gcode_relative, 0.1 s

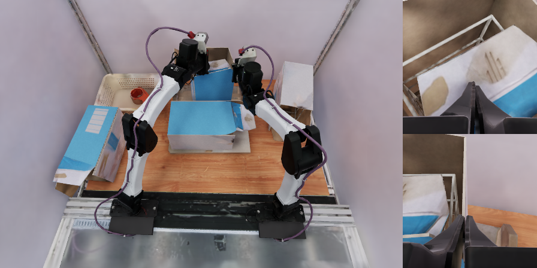R 544 -115 311, 98 20 -6, 20 -98 0, 3. L 559 4 303, 82 -45 -37, -40 -90 19, 0. Camera -175 -3 952, 51 3 -86, 3 -100 -2

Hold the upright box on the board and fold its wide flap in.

T1 G91 G1 X0.0 Y0.0 Z0.0 A0.0 B0.0 C0.0 S0.0
T2 G91 G1 X-0.9 Y0.5 Z-2.0 A0.0 B0.3 C0.2 S0.0
